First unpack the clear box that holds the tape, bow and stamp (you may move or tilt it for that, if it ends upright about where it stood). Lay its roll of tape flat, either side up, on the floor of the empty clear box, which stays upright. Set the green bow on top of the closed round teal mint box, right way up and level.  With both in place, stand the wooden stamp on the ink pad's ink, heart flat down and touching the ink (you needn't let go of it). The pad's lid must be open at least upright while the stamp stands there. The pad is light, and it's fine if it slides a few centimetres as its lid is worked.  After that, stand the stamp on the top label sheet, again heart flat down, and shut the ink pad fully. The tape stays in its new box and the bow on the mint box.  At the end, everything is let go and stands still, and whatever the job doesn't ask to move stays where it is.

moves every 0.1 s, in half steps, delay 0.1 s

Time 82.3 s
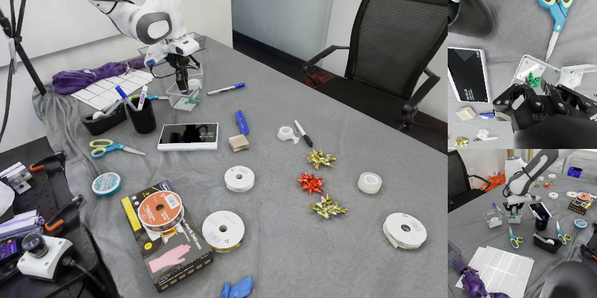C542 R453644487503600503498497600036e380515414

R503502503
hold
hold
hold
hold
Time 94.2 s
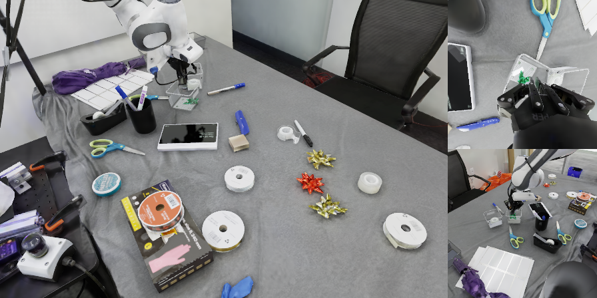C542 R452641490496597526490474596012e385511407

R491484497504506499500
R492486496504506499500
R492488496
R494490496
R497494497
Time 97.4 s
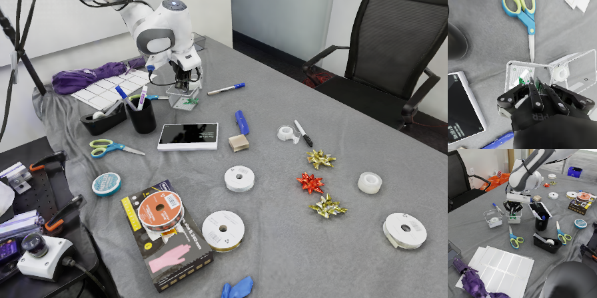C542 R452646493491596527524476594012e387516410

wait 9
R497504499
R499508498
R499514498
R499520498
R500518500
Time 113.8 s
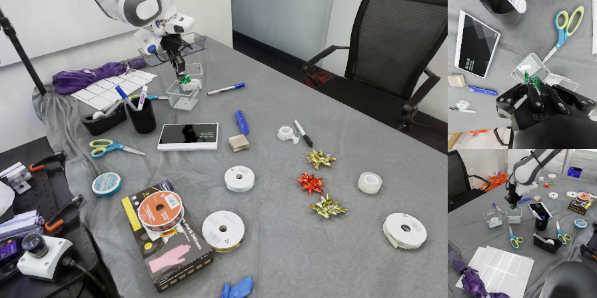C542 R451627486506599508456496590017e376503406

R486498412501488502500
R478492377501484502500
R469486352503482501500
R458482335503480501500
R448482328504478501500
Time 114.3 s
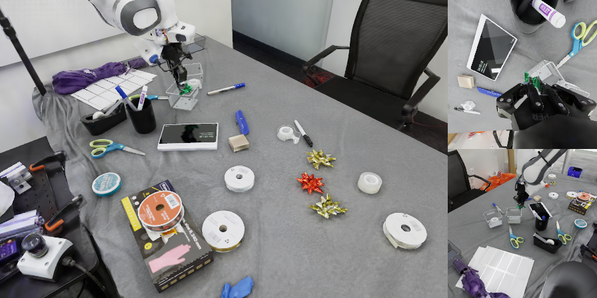C542 R452630468506600506449498586017e376498399

R432482331505478503500
R421484336505478503500
R407488345507478502500
R398490350507478502500
R389492355507478502500
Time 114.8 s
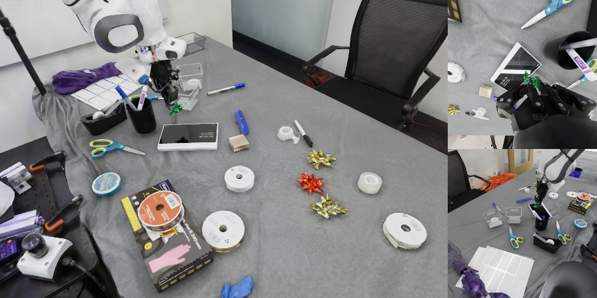C542 R446630442504600506439498579017e372489387

R386494358506478500500
R385494361506478500500
R385494361506480498500
R387494362506480498500
R389494362505480496500
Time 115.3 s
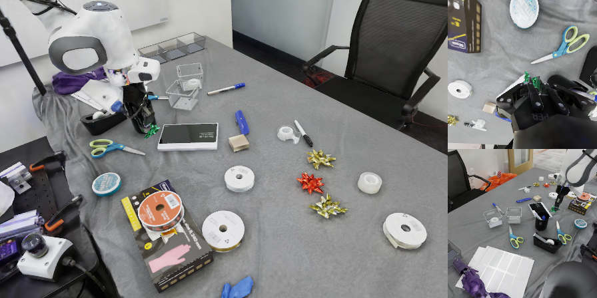C542 R429633417501600507429496570017e363482375

R393496360505480496500
R395496360505480496500
R403494372507482496500
R421492393506484498500
R437490424507490496500
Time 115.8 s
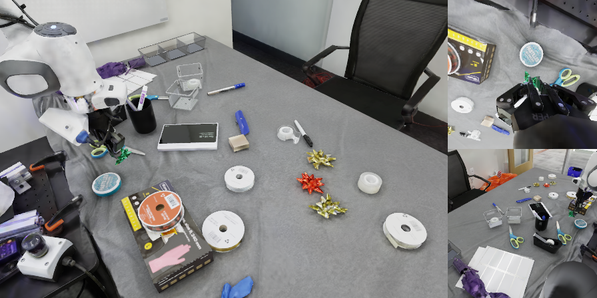C542 R411636392499600507420495559017e352478366

R452490444506492494500e404496553
R457492453504494494500e398504594
R464494459503494495500e412506590
R466496461e422506578
R472498459e434506562
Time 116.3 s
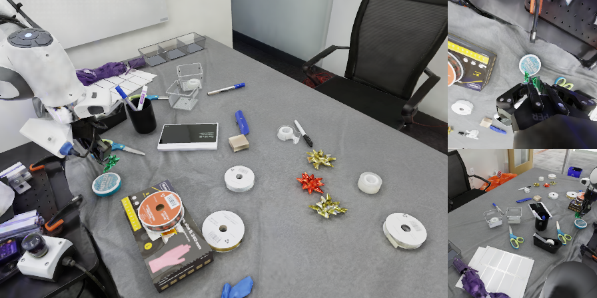C542 R407635388500599511418494557017e344477368

R477498461e447506545
R482496466
R487494473
R490494476
R491494478
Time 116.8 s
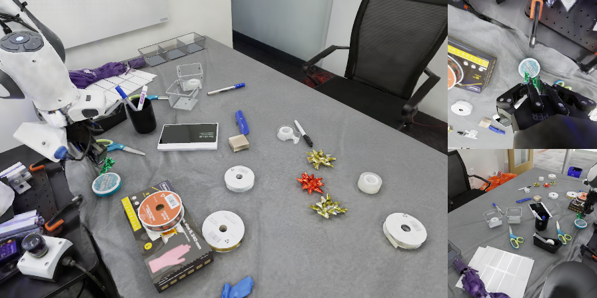C542 R406635386501599510417495556017e340478373

R489496478
R491496480
R493496485
R498496492
hold
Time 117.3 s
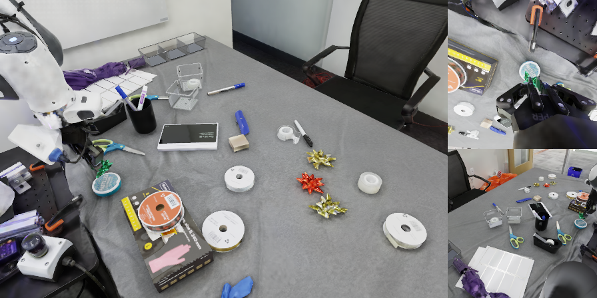C542 R404634383501599510417496556017e337478374

hold
R496504501
R496504501
R499504503
R499504503
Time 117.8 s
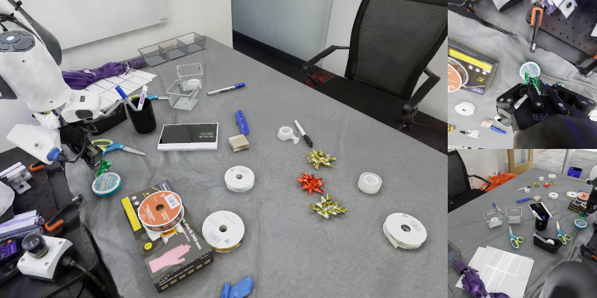C542 R404634383501600510417496556017e336478375

R501502504
R504502505
R504502505
R504502505
R504500505
R506500504
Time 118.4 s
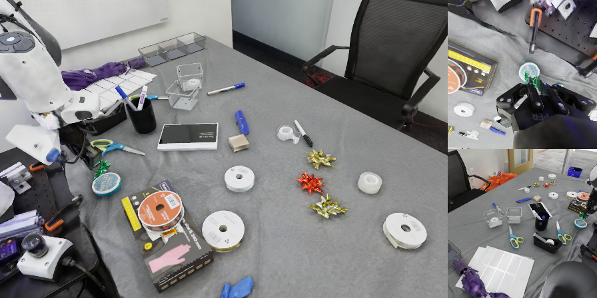C542 R403635383501600510417495556017e336478375

R508498504
R508498504
R505500503
hold
hold
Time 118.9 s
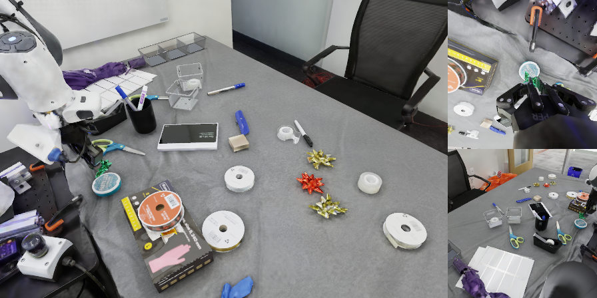C542 R404634384501599510417495556017e337478375

hold
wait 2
R499524498
R497548497
R493564498
R490570503
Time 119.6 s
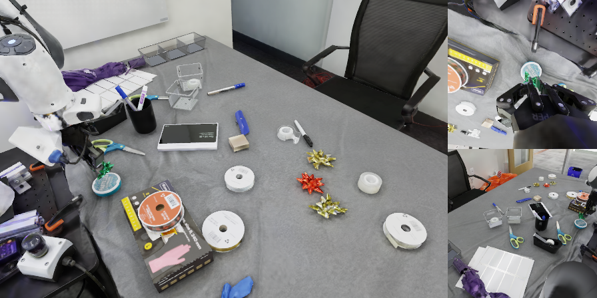C542 R405638382503600509417498556017e344479373

R492560509504500505500
R497548511504500505500
R501532508
R502518506
R503508503
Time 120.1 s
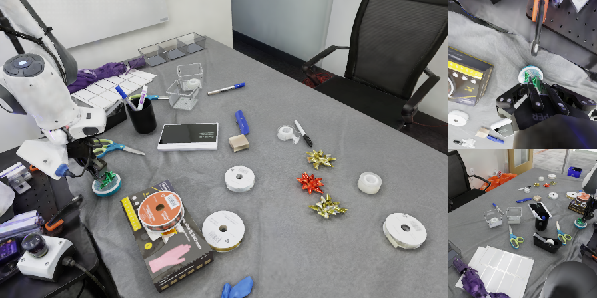C542 R403646383501600510417495556017e362481368

hold
R503500497500500500527
R503500497500500500527
R501500496500500500524
R501500497500498500515
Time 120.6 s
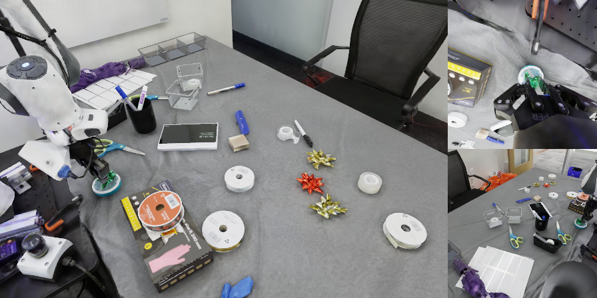C542 R404646384501599510418495556034e365481368

R499500498500498500506
hold
hold
hold
hold
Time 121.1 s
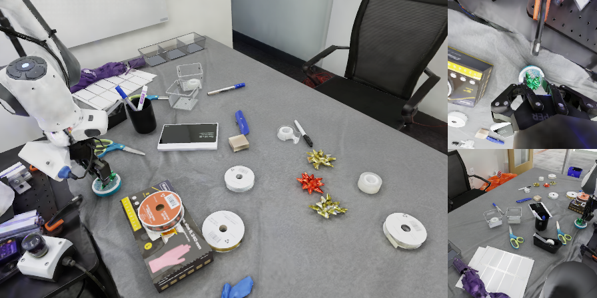C542 R404646383501599510417495556045e364481368

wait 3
R500484500
R499470498
R499454498
R498442494
R492450490
R486464483493500498500
R482478483494502500500
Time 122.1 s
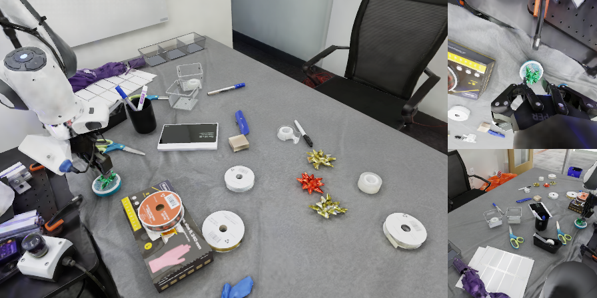C542 R406640384501599513417494555045e353479370

R480490485494502502500
R482494489
R484496490
R487496494
R492496494
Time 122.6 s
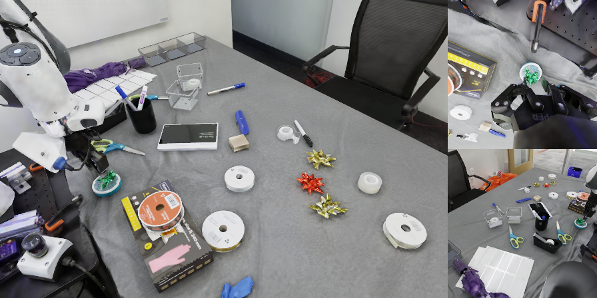C542 R404639383501599511417494556045e348478372

R497498497
hold
hold
hold
R499502504
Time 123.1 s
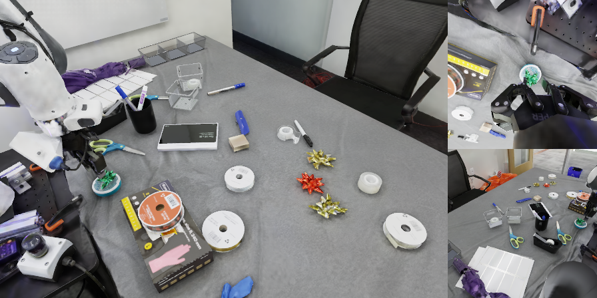C542 R404639382501600510417495556045e346478372

R499502504
hold
hold
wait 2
R509492510499502498540
R518484515497506499540
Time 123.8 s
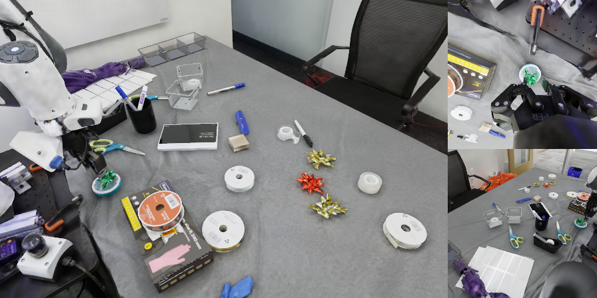C542 R403639383501600510417495556048e345478373

R530472526495508497540
R542460532495510497531
R565468550488522496523
R584478563483534493513
R597492578479544492500
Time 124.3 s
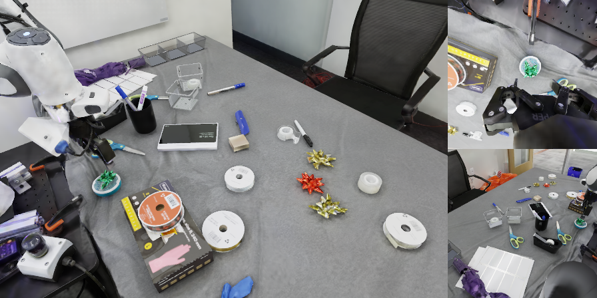C542 R408635389502600505421499562087e342478375

R606502592480548492500
R616506605482554489500e588528564
R628506622484558489500e567546608
R644502638481564487500e545566651
R652506648475568487500e529590686
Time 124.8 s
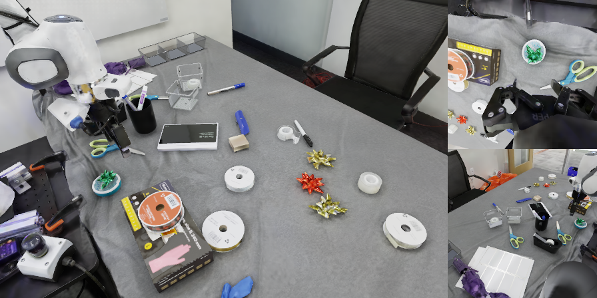C542 R419635398506599492435510576088e348481383

R652512648467570488500e520614715
R646524644461568490500e516638728
R636534632460564492500e518658721
R630536615461556490500
R632530606467550488500
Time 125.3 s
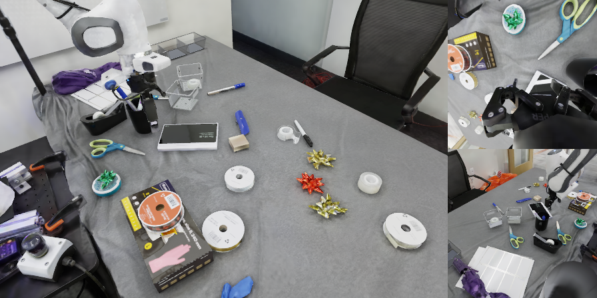C542 R440635423504596471472529592088e352497410

R634518606471546488500
R627518604478542490500
R618522602482540491500
R593536583491526492500
R567548564499514496500
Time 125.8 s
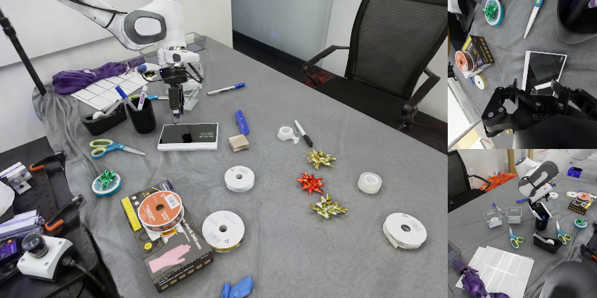C542 R456641436499588453499547588088e358521429

R547544548503506497500
R535530541506502500500e523550513
R530506539508500499500
R527490537510500499500
R526486529510500499500
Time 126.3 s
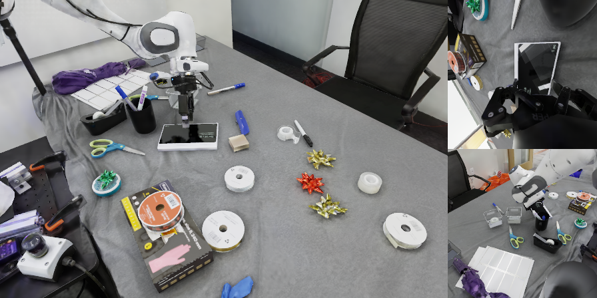C542 R459650439499587451502549587088e363532433

R526482527510500499500
R526476529510500499500
R526474529510500499500
R523478526509498501500
R516486516507498502500
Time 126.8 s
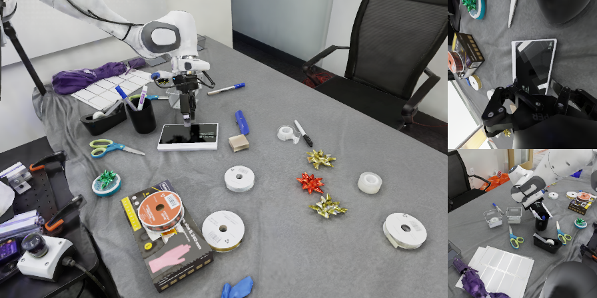C542 R461648441499588453503547588088e363533433

R507494508
hold
R496500499
R494500500
R494500500
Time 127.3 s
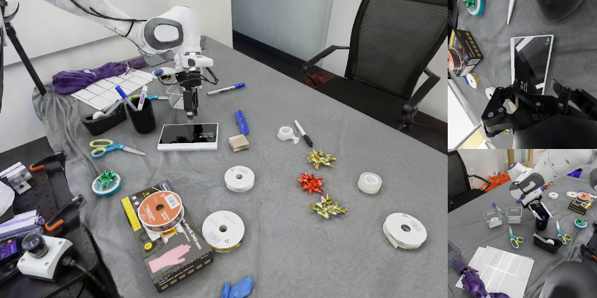C542 R463647442499589454502546589088e364533433

R496500499
R496500499
R496500499
R496500499
R496500499
R496500499
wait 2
R497508497497500499500
R498514492
R498520492494500500500
R501522489493500498500
R505520490493500498500
R508520487493500498500
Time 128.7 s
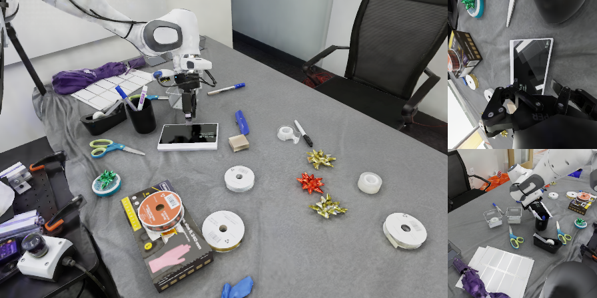C542 R461649442498589454501546589088e364533433

R510520486494500496500
R512520486494500496500
R513516489
R514512491
R513510494
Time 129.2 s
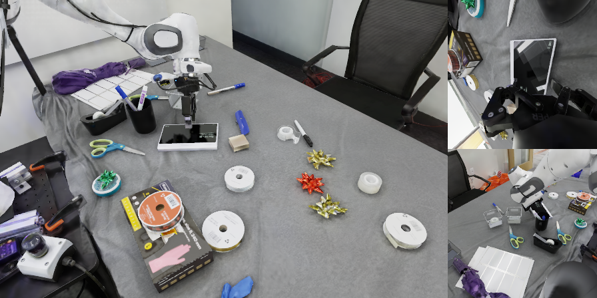C542 R460652440497588452501548588088e364535433

R513508496
R513508496
R513508496
R513508496
R514506498
R513504500
R511500501
R509498501
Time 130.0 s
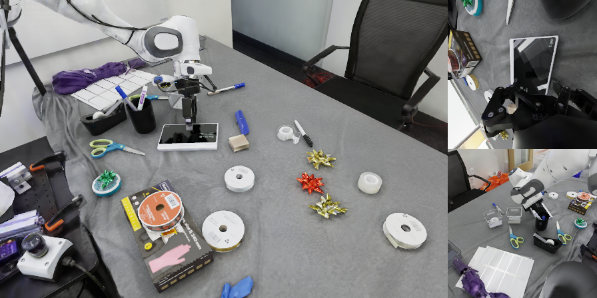C542 R461653440499588452502548588088e364536434

R506498500
R504498501
hold
hold
hold
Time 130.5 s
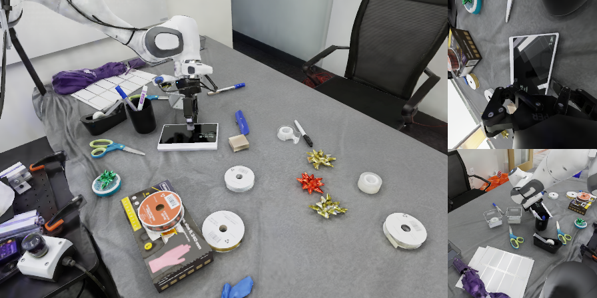C542 R462653440500587451502549587088e365536434

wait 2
R499500496
R498500492
R497500490
R496500489
R496500489
R494500489
R496494487
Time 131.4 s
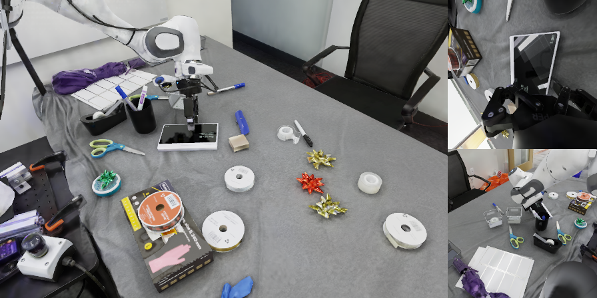C542 R463653439500587451502549587088e365536433

R494486483
R494480481
R493474477
R487476481
R485480486
R482484489
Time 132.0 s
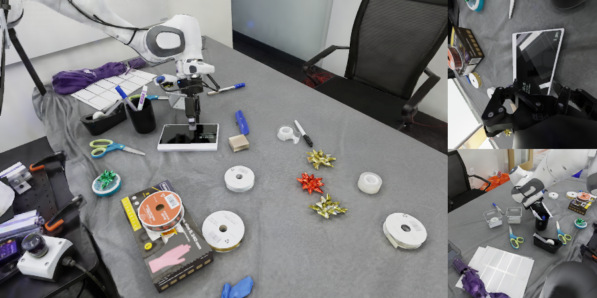C542 R464651437500587450503550587088e365536433

R480486492
R480484498
R480482502
R482480508
R483482512
R483482512
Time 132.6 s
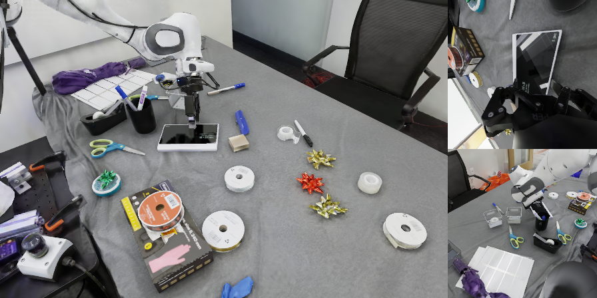C542 R464650439501587451503549587088e365535433

R483484512
R484486508
R485488505
R485490501
R487490500
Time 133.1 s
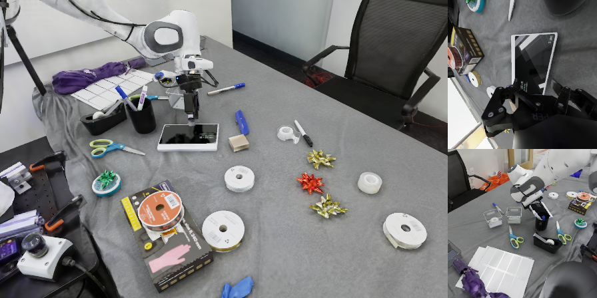C542 R464649440501588452502548588088e364534433

R487490500
R487490500
R490490501
R492492501
R496496501
hold
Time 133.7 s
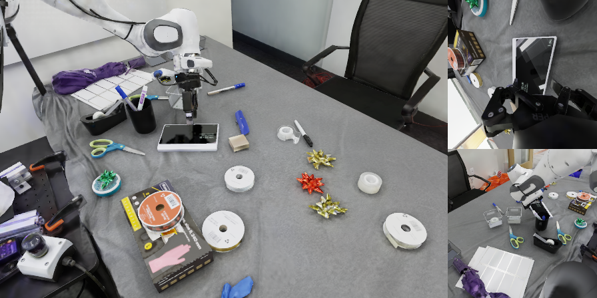C542 R462648440499587451502549587088e364533433

hold
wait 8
R499508496496502501500
R498514494494504502500
R498520494490504501500
R501522497491504499500
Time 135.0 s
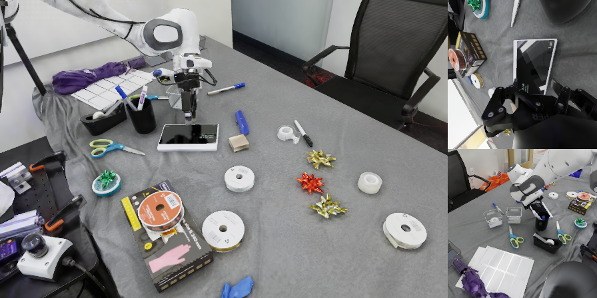C542 R461648439497586450501550586088e364534433

R506524500493504498500
R506526500495504497500
R507522502
R508516504
R507512508
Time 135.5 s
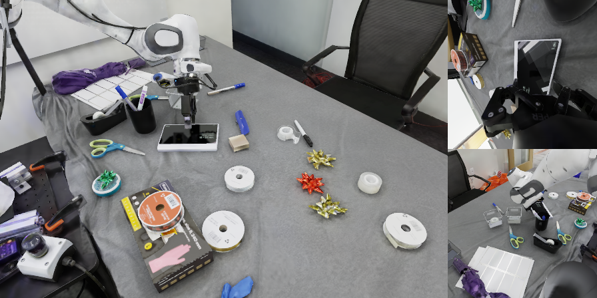C542 R461651438498585447501553585088e364537434

R508510510
R508508510
R507508508
R506508504
R503504501
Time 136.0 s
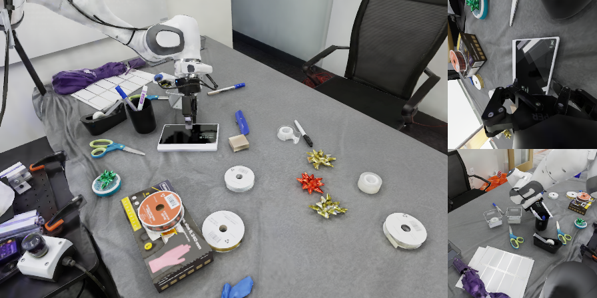C542 R461652439498585447503553585088e365538434

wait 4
R498498494
R497498490
R496496487
R497492484
R496488482
R496484480
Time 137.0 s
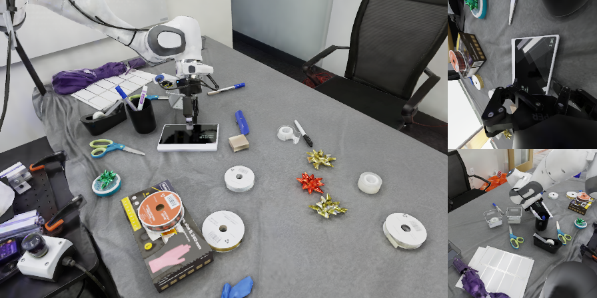C542 R462652438497584447503554584088e365538434

R496478480
R494476481
R492472482
R490470482
R488468483
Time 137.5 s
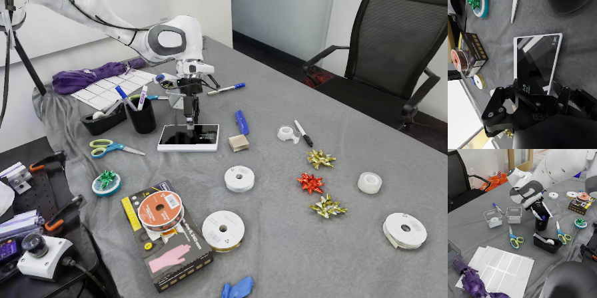C542 R463651437498584446504554584088e366537434

R486466482
R484464482
R484464482
R482468485
R480474485
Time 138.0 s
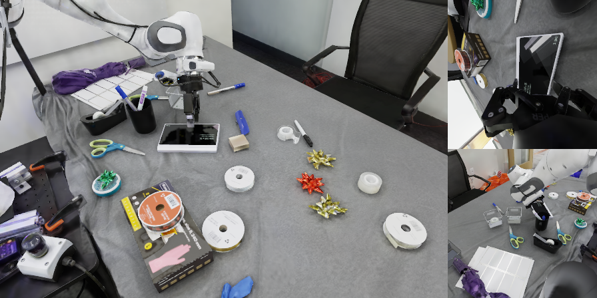C542 R464648436498584446505554584088e365536433

R481480487
R481484487
R483486487
R483486487
R484488490
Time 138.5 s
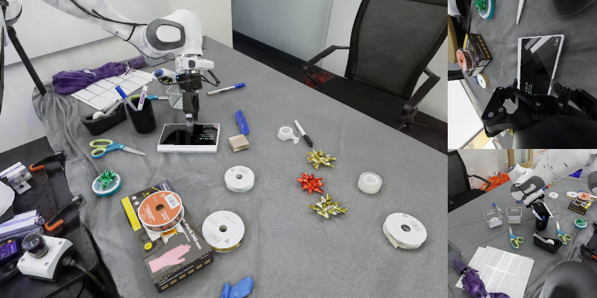C542 R463646435498584446504554584088e364534433

R489492493
R494496496
hold
R506504500
R507506502
